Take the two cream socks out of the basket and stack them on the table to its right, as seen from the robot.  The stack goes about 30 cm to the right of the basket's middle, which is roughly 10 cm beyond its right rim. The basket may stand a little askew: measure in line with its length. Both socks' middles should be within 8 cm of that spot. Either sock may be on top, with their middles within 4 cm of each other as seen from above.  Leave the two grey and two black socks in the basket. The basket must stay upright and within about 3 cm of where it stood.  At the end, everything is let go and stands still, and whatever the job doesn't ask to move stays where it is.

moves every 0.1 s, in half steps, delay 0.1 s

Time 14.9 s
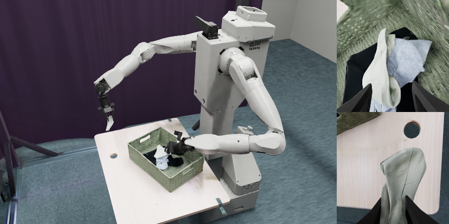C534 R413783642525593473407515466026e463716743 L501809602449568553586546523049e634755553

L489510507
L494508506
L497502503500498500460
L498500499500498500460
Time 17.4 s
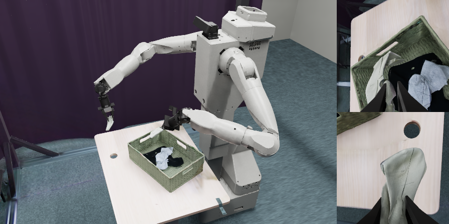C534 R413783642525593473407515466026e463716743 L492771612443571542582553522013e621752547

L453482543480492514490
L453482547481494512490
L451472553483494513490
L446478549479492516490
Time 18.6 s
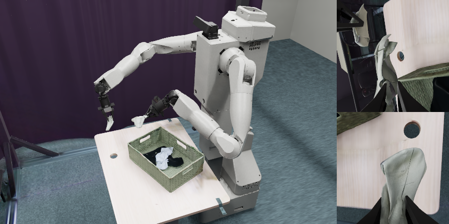C534 R413783642525593473407515466026e463716743 L466769635422563498563578508013e584773568

L468544542489476502490
L471540532489480500490e480542586
L469538527489482502490e496548600
L475554534490478503490
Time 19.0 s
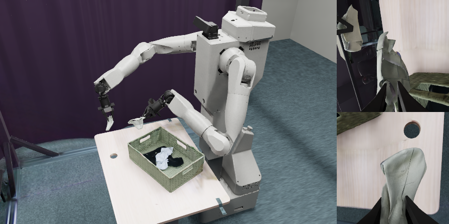C534 R413783642525593473407515466026e463716743 L460776641422560481559580510013e578780582

L489572543493482495490
L487564529492484497490e520536599
L485562518493486502490e532536605
L496550522499492497490
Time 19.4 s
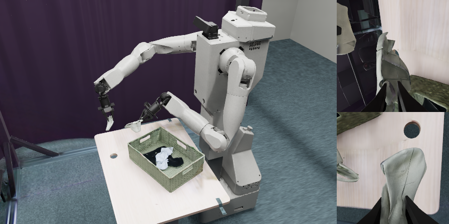C534 R413783642525593473407515466026e463716743 L455787645425556466556582512012e579787599

L508562520502498494490
L501560504e544518554
L498546493e548518566
L512566508502500494490e553518570
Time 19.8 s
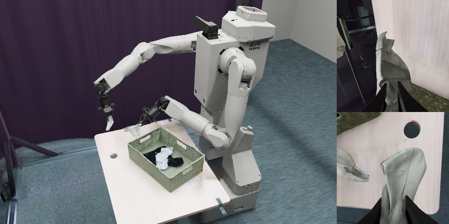C534 R413783642525593473407515466026e463716743 L454797646426556463556582512012e584790610

L513568524504502495490
L509552512
L506538502e535506557
L504530499e542506572
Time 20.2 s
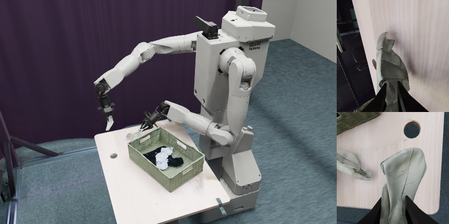C534 R413783642525593473407515466026e463716743 L455808648427558465558581513012e592793620

L511528517
Re500500500 L514526531504504495490e515502522
L509516512e509500505
L506514502
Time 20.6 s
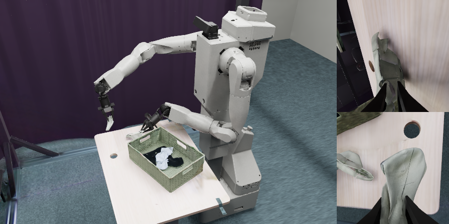C534 R413783642525593473407515466026e463716743 L456812650426558465558581513012e596793629

L509518505
L509516505
Re500500500 L505510504e497500484
L505510504
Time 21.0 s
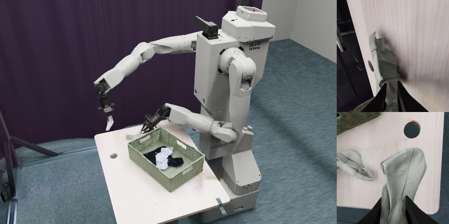C534 R413783642525593473407515466026e463716743 L457813651426557465557581513012e597793629

L506512502
L507514498
L509516503
L509514505
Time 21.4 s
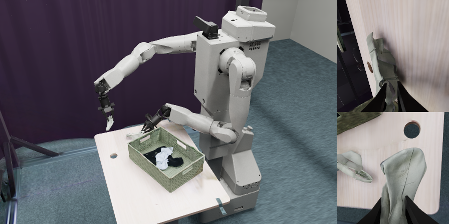C534 R413783642525593473407515466026e463716743 L457814652426557465557582512012e597793628

L507512505
L504508501
L502506501
L502504501
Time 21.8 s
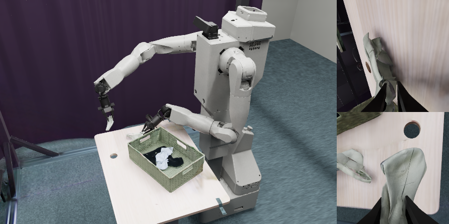C534 R413783642525593473407515466026e463716743 L458815652426557465557581512012e597793628

L504506501
L502504501
hold
hold
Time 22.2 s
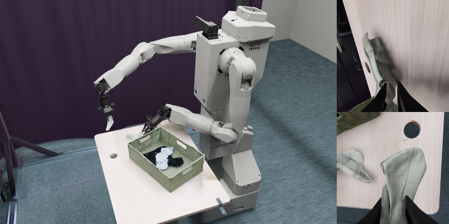C534 R413783642525593473407515466026e463716743 L458816652426557465557581512012e597793628

hold
hold
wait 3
L500500500500500500528
L502500501500500500528
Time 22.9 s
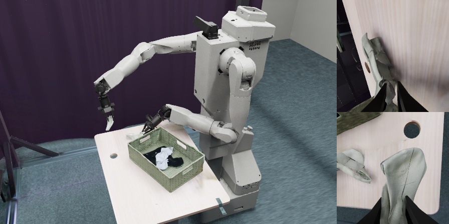C534 R413783642525593473407515466026e463716743 L458816652426557465557581512015e597793628

L500500500500500500522
L500500500500500500504
hold
hold
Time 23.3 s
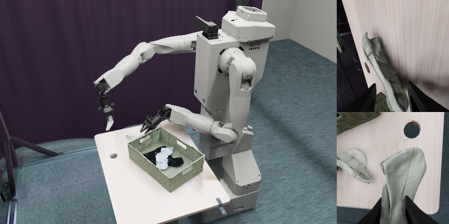C534 R413783642525593473407515466026e463716743 L458816652426558465557581512039e598793628

hold
L511490504501502492500
L522480510501504485500
L519450511501508485500
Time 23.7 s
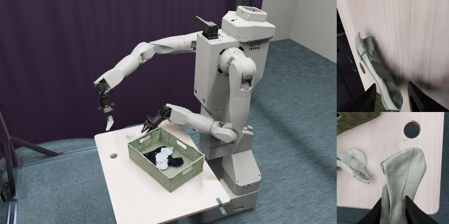C534 R413783642525593473407515466026e463716743 L461817653430562466562577513039e597793628

L513430507504512484500
L494402498503514486507e477500517
L479384493504516489507e459498519
L483380488508516488510
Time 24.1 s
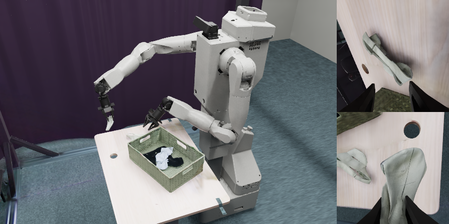C534 R413783642525593473407515466026e463716743 L464804653436572473573568508043e594793626

L491380488509522486507
L504408455506520489500
L516438442503520491500
L532468446502518488500e508498467
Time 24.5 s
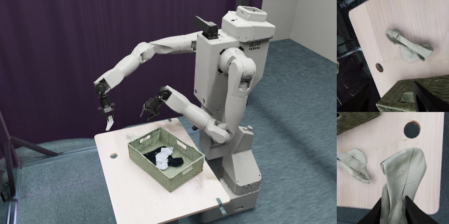C534 R413783642525593473407515466026e463716743 L464784650441580487580560501051e585792623

L537484445502516488500e520500469
L541490445505514491500
L546494444503516491500
L546498431502516488500
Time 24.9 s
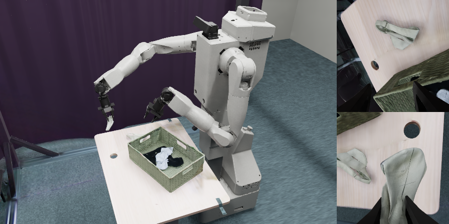C534 R413783642525593473407515466026e463716743 L471781640447585497585553493051e588792615

L544496435502516488500
L544494437501516490500
L546496438501516490500e529480413
L546496436502516488500e530472398
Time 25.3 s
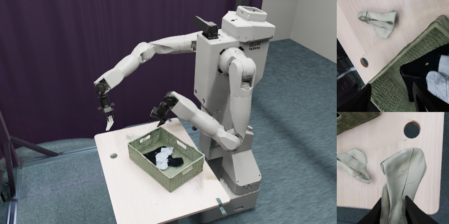C534 R413783642525593473407515466026e463716743 L480780628454589506587546485051e593790604

L547496430502516488500e530466392
L524492445498508495500
L521494459497508497500
L523494472502510494500e518464421
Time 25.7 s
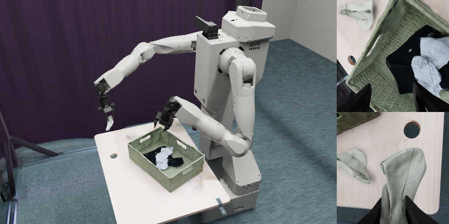C534 R413783642525593473407515466026e463716743 L487780617461592511589540478051e599785586

L525494465502508494500e520452403
L523496455498508495500e521446399
L517492459497506497500e517452417
L509494474
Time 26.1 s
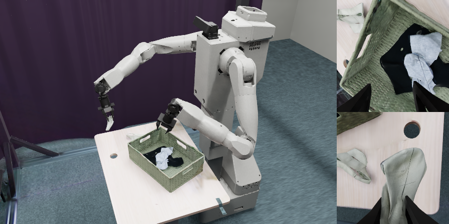C534 R413783642525593473407515466026e463716743 L492780612466593516589537473051e602779574

L508496484498504499500
L507494492e507460445
L509494486501504498500e508448431
L509494474e508444431
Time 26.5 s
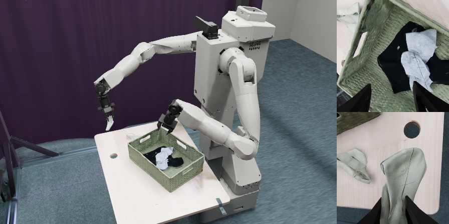C534 R413783642525593473407515466026e463716743 L494780611468593518589536471051e604773566

L504490470497502501500
L506494483
L506500496e503476474
Le499480478
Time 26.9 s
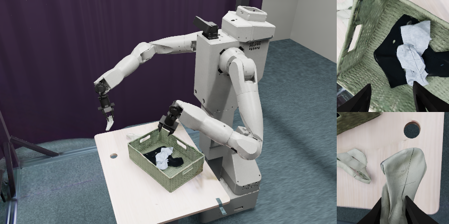C534 R413783642525593473407515466026e463716743 L495779607469593518588535470051e605766557

L501496492
L494492492
L496496499
L498496499
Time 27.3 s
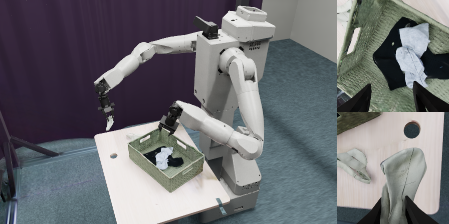C534 R413783642525593473407515466026e463716743 L495780607470593518589535469051e606764555

L498496499
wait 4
R520508503499500504490
R541518504497500508490
R563528508499500510490
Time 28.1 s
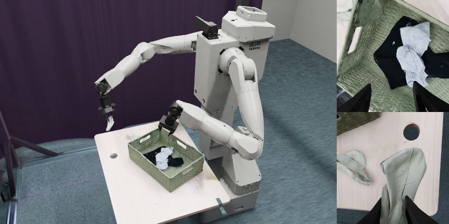C534 R415783640523593471407512464026e464717744 L495779607469593518588535469051e605764555

R565536519500504513490
R562536522498504512490
R563534519498502512490
R564532517499502515490
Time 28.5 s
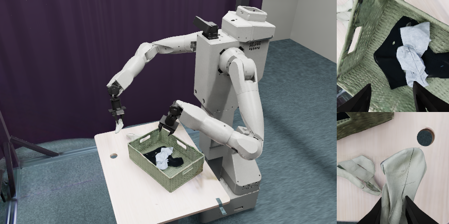C534 R428789641514594469406503465026e467721754 L495779607469593518588535469051e605764555

R567532514498500512490
R569534514498500512490
R567536515499502515490
R567534515500502513490
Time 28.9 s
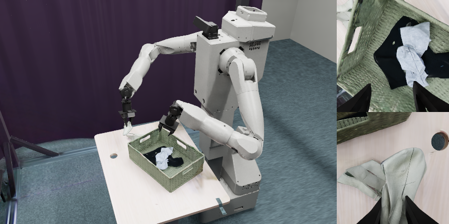C534 R441794642504594466407491465026e471726762 L495779607469593518588535469051e605764555

R559542515498502512490
R547546512497502514490
R529534515502502507490
R521532514
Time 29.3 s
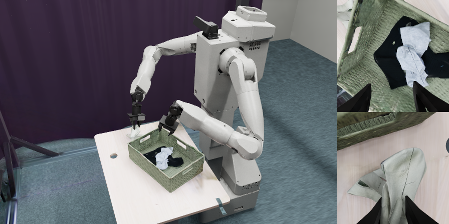C534 R452802643496593463408482465026e476732767 L495779607469593518588535469051e605764555

R510528508
R503518503
R505524504
R501526504
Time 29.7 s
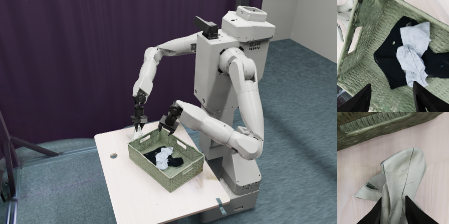C534 R454806644496593464408482466026e477734768 L495779607469593518588535469051e605764555

R499526504
R504520501
R504514499
R501514498
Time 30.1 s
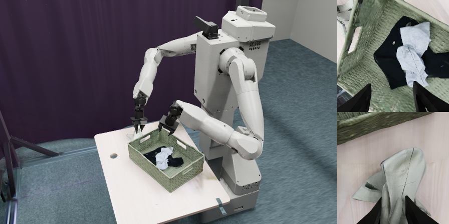C534 R454810645495594465407483467026e478736768 L495779607469593518588535469051e605764555

R498516499
R500518500
R503518499e497498497
R502512501e496494499
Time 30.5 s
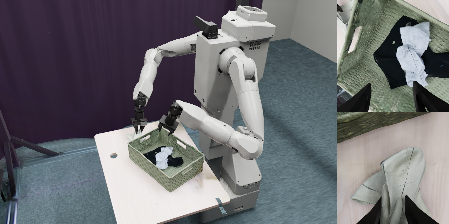C534 R454813645495594465407482467026e478737767 L495779607469593518588535469051e605764555

R500502500
R494492498
R494494498
R496498499
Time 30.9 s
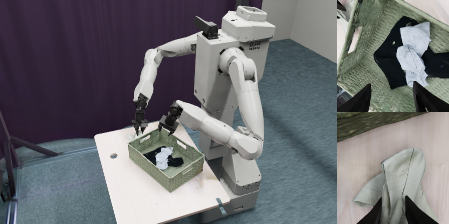C534 R455815646495594465407483466025e478737767 L495779607469593518588535469051e605764555

hold
hold
hold
hold
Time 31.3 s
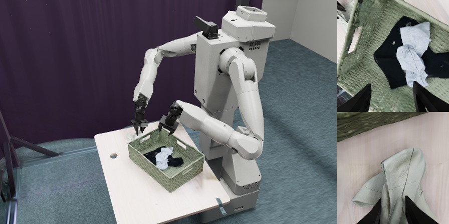C534 R454815646495594465407482466025e478736767 L495779607469593518588535469051e605764555

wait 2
R500500500498500499534
R500500500500500500534
R501500503500500500528
R499500502500500500508
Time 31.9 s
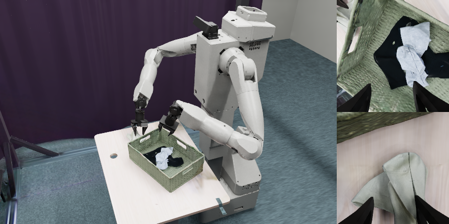C534 R454815645495593465407483466054e478736767 L495779607469593518588535469051e605764555

hold
hold
hold
R502480507
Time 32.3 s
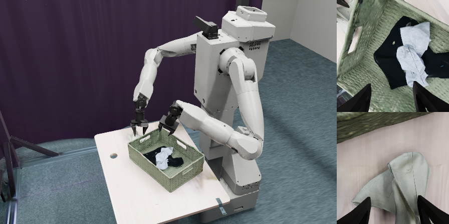C534 R454815645495593465407483466058e478736767 L495779607469593518588535469051e605764555

R503462514
R502434513
R491418518
R489406513
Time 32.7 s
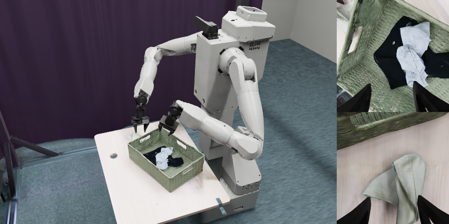C534 R456807646496593464408483465058e477733770 L495779607469593518588535469051e605764555

R493402508
R495424507
R495444507
R497474508
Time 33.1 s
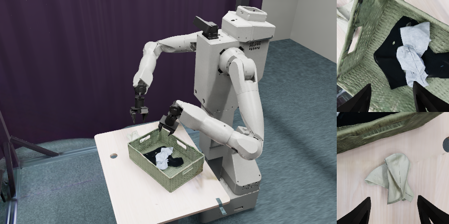C534 R455789647495593463408481465058e475726773 L495779607469593518588535469051e605764555

R502494507
R502502505
R502502505
hold
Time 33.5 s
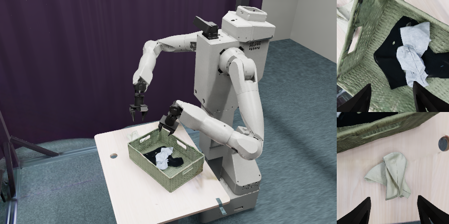C534 R454787647495593464408481466058e475724773 L495779607469593518588535469051e605764555

hold
hold
hold
hold
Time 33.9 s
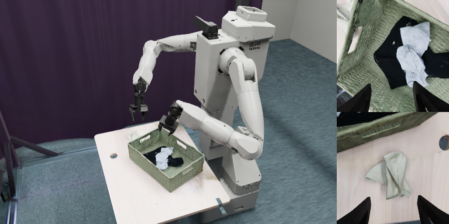C534 R454787648495593464408482466058e475724774 L495779607469593518588535469051e605764555

hold
hold
hold
hold
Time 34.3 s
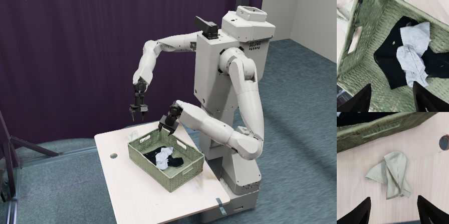C534 R455787648495593464408482466058e475724774 L495779607469593518588535469051e605764555

hold
hold
hold
hold
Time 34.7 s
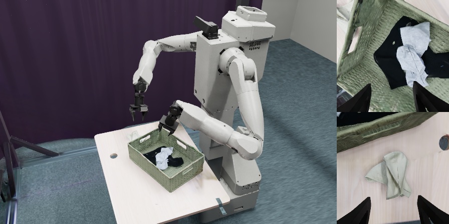C534 R455787648495593464408482466058e475724774 L495779607469593518588535469051e605764555

done
